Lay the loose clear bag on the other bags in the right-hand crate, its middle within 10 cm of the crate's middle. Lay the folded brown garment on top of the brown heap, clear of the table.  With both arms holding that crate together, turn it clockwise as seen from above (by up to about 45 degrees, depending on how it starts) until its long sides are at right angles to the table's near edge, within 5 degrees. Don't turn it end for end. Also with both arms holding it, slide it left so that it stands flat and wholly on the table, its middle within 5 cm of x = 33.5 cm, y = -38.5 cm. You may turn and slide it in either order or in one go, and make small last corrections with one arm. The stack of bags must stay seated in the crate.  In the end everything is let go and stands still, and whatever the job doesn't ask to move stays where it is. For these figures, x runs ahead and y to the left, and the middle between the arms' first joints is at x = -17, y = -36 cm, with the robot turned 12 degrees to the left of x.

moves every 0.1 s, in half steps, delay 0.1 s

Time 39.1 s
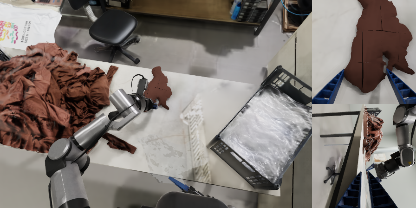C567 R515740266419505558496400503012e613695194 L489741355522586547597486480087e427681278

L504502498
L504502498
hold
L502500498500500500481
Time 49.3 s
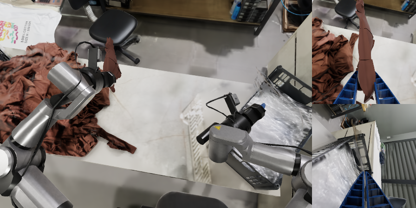C567 R607688331574529560532406505002e604646258 L450684356509581558599487502027e404647269

R505522511498520502498 L436456490500490498490e476452467
R503514510498512502498 L457472493500494500490
R503516506500506502498 L459480491498494498490
R501524504e481494510 L444476489498492498490
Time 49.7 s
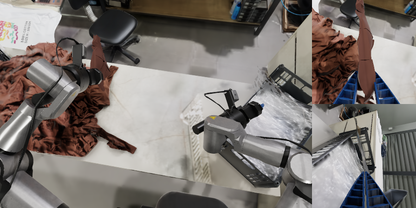C567 R608692332580531551535406503001e598646262 L439678354507582557599486508027e400640263

R501532504500504500499e479494513 L432468488498490498490
R501514504 L459476493500494498490e491472477
R499510504501502508517 L457482493500492498490e491472475
R498516502500502514517 L438486490498492500490
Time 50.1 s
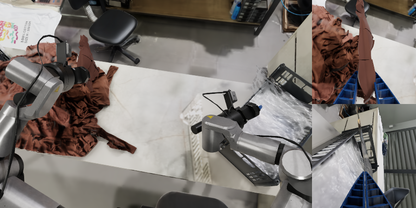C567 R608698332581533549536407503003e595646264 L429673353505582557598485513027e398636259

R500514502502504516511 L428484489498490498490
R500508502501502510500e496480501 L455492492498492498490
R500512502501502510511e496480501 L455496492498492498490
R499514506502502512511 L440498489498492498490
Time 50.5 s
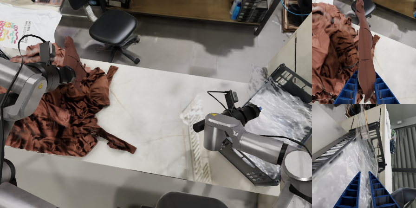C567 R608702332578542547545411504021e596645263 L416672350502584555597486519027e396633255

R501522504502504516506 L426498489500490498490
R500514502501504510500 L453498494500494498490
R498508502501504510500 L453506492498494498490
R492508503502502514500 L444512489498492498490
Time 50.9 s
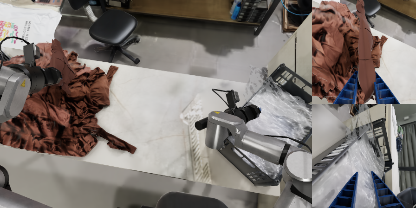C567 R608706332575548545552415503027e597645263 L405672349499584554596485524027e394631251

R492508503502502516500e503484496 L430516487498488498490
R496504502501502510500e498484500 L455514492498494500490
R488486503 L454520490498496500490
R478480501 L446528487500496498490
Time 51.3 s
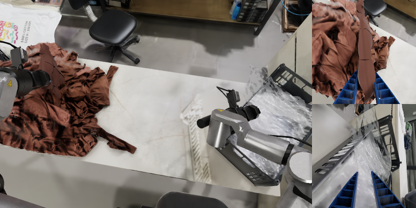C567 R607709332572554544559420502027e597643262 L395675347497585553595485529027e393631248

R470478502 L433536482498492498490
R480484504 L456528485498494500490
R474478503 L460540483
R466470500 L454540484
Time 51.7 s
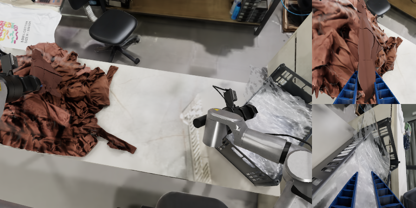C567 R603706331572554543559419502027e595641263 L384681344497585553594484531027e392629245

R462468503e473470509 L449542482
R480480503e481472506 L458540483
R493486507 L460540485
R499494504 L472526489498498500524
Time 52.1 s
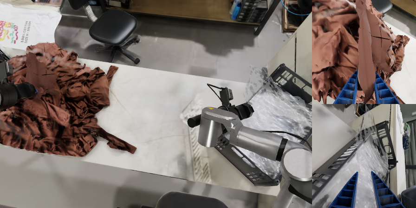C567 R598702331572554544559420502027e592638265 L376688342497585553594484531027e392629243

R499496504 L489510493498498500524
R499494504 L500500500500500500518
R499494504
R498496502
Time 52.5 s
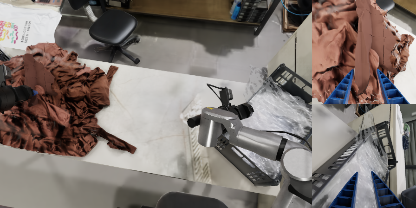C567 R598702331572554544559419502027e592637265 L373691341496585552594485532050e392629243

hold
hold
L500500500500500500535
L500500500500500500535
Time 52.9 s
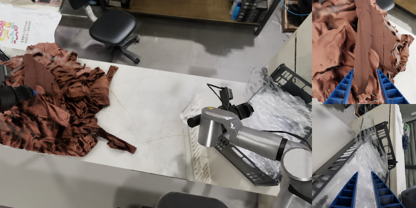C567 R598702331572554544559420502027e592637265 L373691341496585552593485532057e392629243

L500500500500500500521
hold
hold
hold
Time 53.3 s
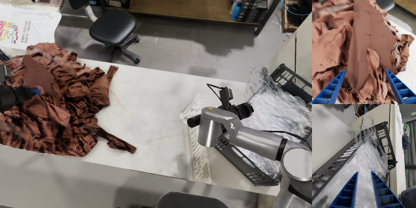C567 R598702331572554544559419502027e592637265 L373691341496585552593485532085e392629243

hold
L501490496500500500516
L501482490500500500516
L502458484500500500509
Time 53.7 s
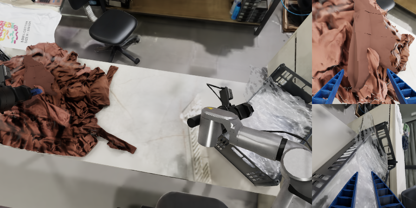C567 R598702331572554544559419502027e592637265 L373689340496585552593485532099e392628242

L504442481
L505446489
R492468499 L503430492
R484436498e489454493 L503406490
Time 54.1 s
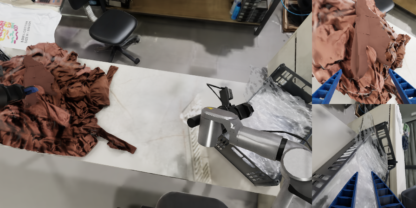C567 R597701331572554544559419502027e591637265 L373680336496586551594486532101e392625239

R488452502e489464495 L502430502
R499482504 L505476507
R504502499
L502496502
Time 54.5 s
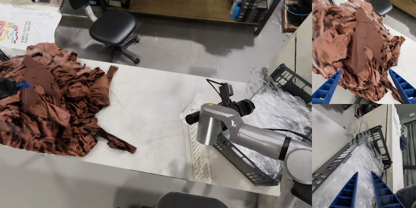C567 R595694331572553545559419501027e590632264 L374670335496586551594485532101e393625240

hold
hold
hold
hold
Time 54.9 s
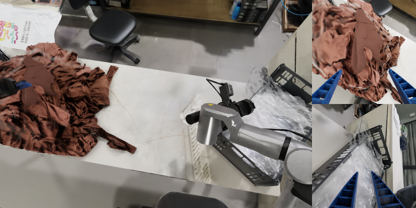C567 R595694331572554545559419502027e591632264 L374670336496585552594485532101e393625240

hold
R515504504505508511509
R527506509509516523509
R536504512512522529513
R534504512514522529509
R536506512514520529514
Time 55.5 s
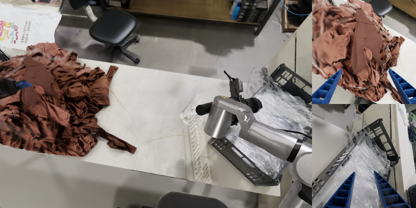C567 R601695333567562540571430489041e595632261 L374670336496585552594485532101e393625240

R536508512512520529510
R536508512512520529514
R534508512514520529509
R534508510513520527513
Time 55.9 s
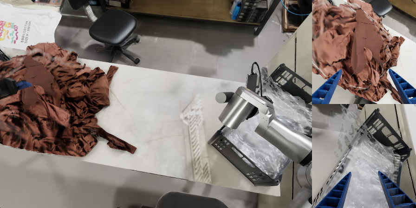C567 R608697335558572538581448473059e601633258 L374670336496585552594485532101e393625240

R534510510511520527510
R534512512512520529514
R534512512512522529510
R534514510512522529510
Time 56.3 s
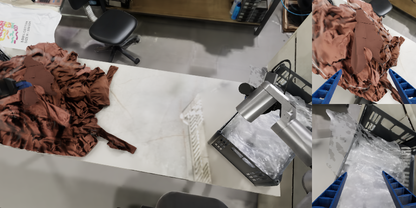C567 R615699338547581536585471455079e606634254 L374670336496585552594485532101e393625240

R532516510514520529506
R532520510511520527500
R527520509509518523500
R519514506508512515500
